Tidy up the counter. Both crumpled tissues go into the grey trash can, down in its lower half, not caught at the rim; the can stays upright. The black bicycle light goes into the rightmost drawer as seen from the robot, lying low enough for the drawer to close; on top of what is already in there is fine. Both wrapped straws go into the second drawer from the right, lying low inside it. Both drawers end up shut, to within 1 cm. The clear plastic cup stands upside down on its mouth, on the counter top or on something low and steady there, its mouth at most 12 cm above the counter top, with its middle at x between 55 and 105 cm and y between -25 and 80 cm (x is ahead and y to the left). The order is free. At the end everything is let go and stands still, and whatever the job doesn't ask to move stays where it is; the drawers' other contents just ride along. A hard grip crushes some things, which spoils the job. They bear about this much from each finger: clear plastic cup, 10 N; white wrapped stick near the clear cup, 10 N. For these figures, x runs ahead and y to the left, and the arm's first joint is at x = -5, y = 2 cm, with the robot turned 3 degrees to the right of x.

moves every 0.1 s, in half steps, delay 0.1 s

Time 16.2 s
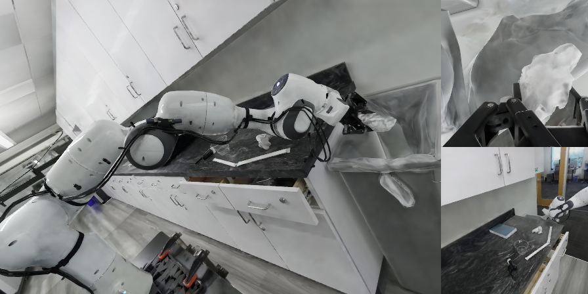C517 R583602417559579516563442552049e441514377

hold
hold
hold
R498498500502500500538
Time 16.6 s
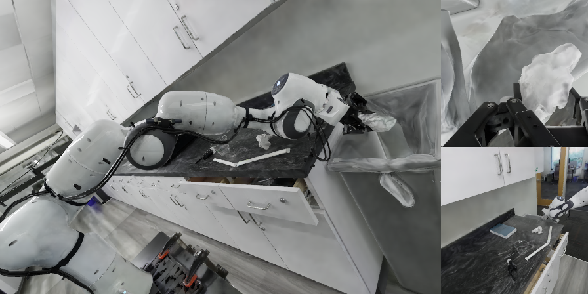C517 R583602417559579516563442552049e441514377

R498498500502500500538
R498498500502500500538
R498500500500500500531
R498498500500500500521
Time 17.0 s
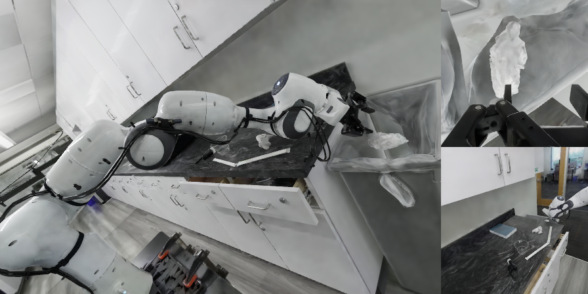C517 R583602417559579516563442552071e441514377

R498498500500500500512
hold
hold
hold
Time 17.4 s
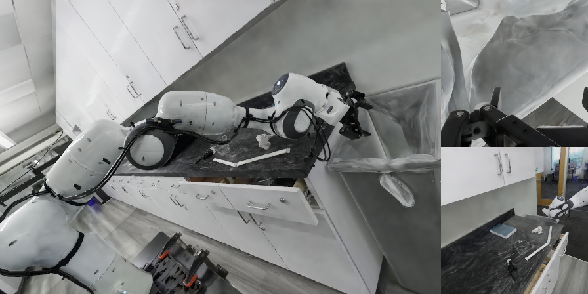C517 R583602417559579516563442552087e441514377

hold
hold
hold
hold
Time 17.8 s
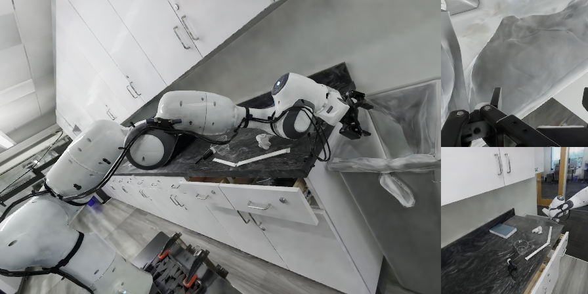C517 R583602417559579516563442552087e441514377

hold
hold
hold
R477458507499500506500
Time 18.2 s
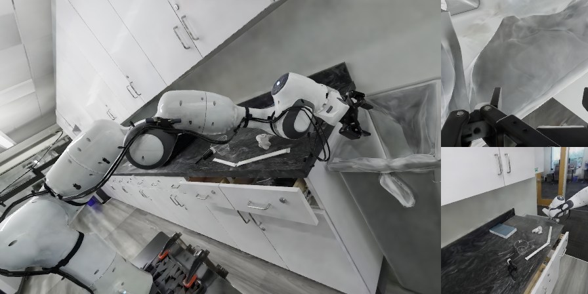C517 R583602417559579516563442552087e441513377

R455418511497500512500
R433380517496500521500
R415360517493502527500
R398362523493506529500
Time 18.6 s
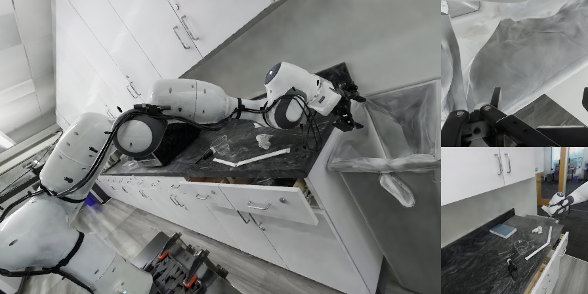C517 R580591420556581516564445553087e439502378

R388372528495512529500
R383392533497518526500
R383408535497522524500
R391432534498526522500
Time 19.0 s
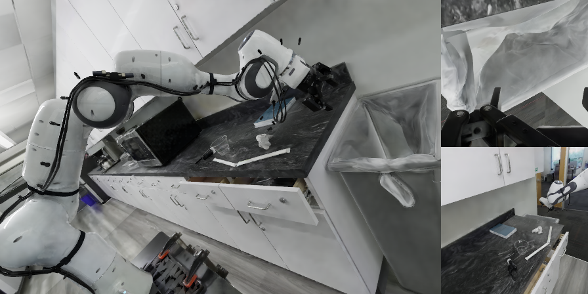C517 R566570427547587514571453552087e431480380

R401450533498526520500
R427472518498522516500
R437486517498522516500
R441496516498522516500
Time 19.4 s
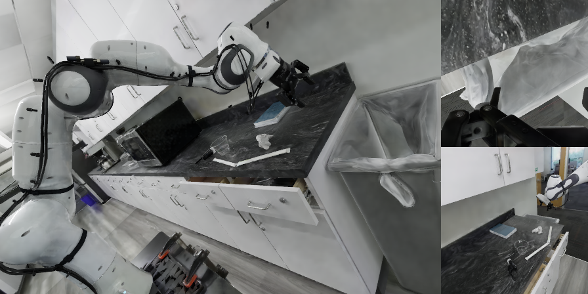C517 R552562434540591511579460546087e422469384

R440500524498524516500
R437498531498524516500
R435496535498524516500
R435494535498524516500
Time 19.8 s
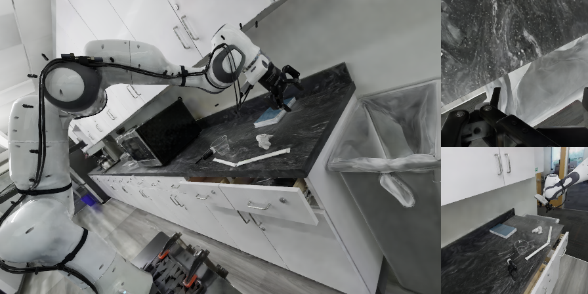C517 R543563439533594508586467539087e419466386

R437494535498526516500
R437494535497526514500
R439494535497526514500
R439494535498526516500
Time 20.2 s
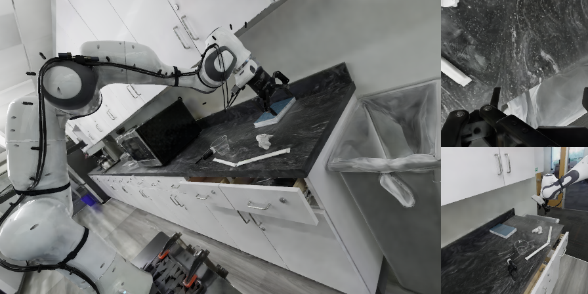C517 R532563446526597505591474531087e415464389

R440494537498526516500
R442494536498526516500
R442492538497526514500
R442492538497526514500
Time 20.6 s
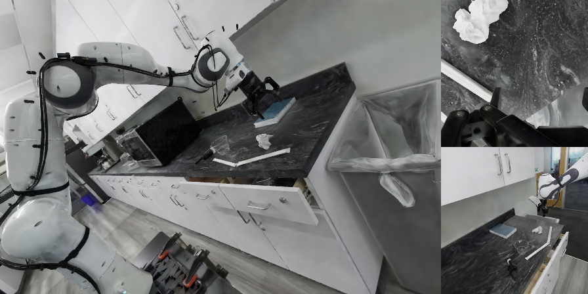C517 R521563452517598503596482523087e412462391

R442492540497526514500
R442492540497526514500
R463492528497520510500
R469492525497518510500
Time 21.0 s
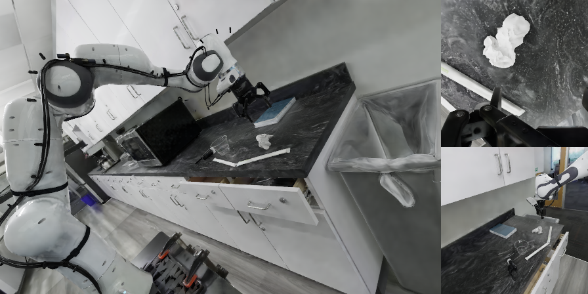C517 R511563458510599501599490514087e410461393

R472492523499518510500
R474492525499518508500
R484492522499516506500
R486492522498514504500
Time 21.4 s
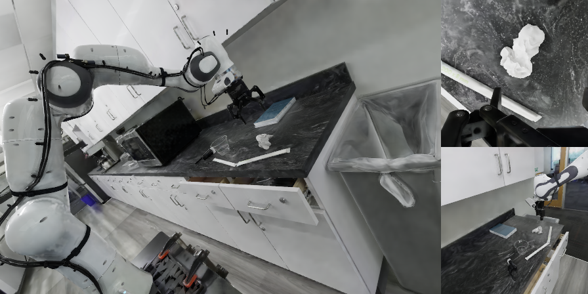C517 R505563461505600501599495509087e408461394

R488492519498514504500
R490492519498514504500
R490490517496512504500
R492490517496512504500
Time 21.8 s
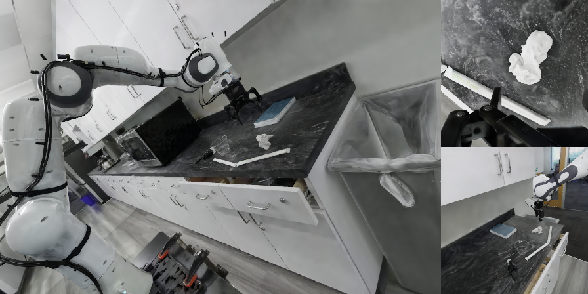C517 R502563463503600501600497505087e408461394

R494490517498512504500
R496490519498512504500
R500490516498512504500
R505490514498510502500
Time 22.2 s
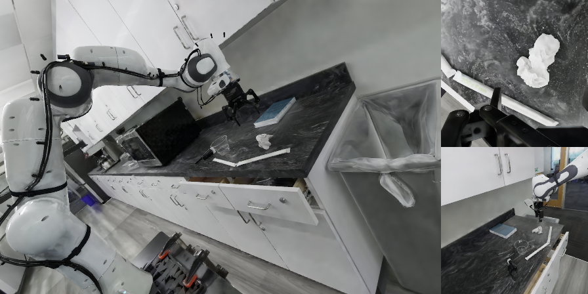C517 R499563465501600501600499503087e407461395

R509490511498508500500
R511492509498508500500
R511492509498508500500
R511492509498508500500
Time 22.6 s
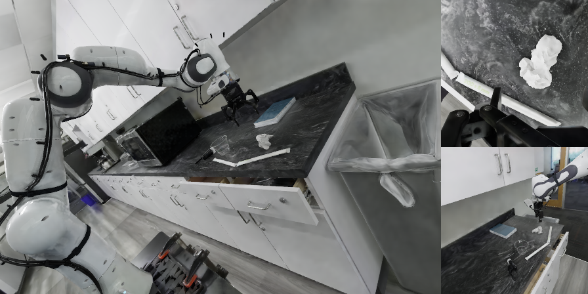C517 R498563465500600501600500502087e407461395

R513492509498506500500
R513496509
R511504507
R511508505
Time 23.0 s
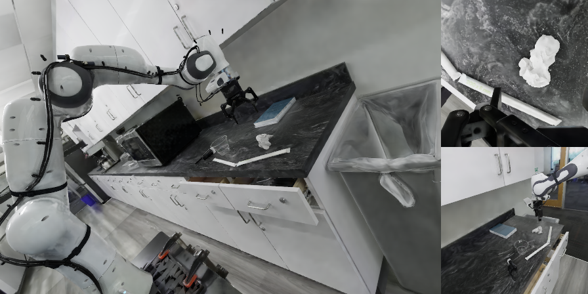C517 R499561466499600500600501499087e407461395

R506510501
R504506500
hold
R502496496
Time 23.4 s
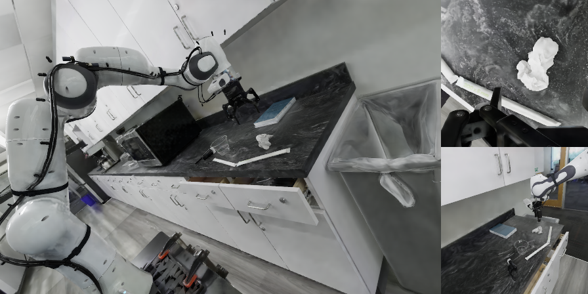C517 R500562467499600500600501499087e408463396

R500494496
R500496496
R499496494
R499498494
R499498494
R497498494
R498498496
R498498496
R500520496
R504540496500502500500
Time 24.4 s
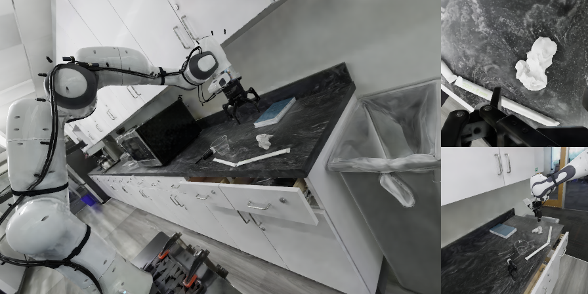C517 R500562467500600500600500499087e409463396

R506562497500504500500
R512576501
R517586504502506496500
R517588508504506496500
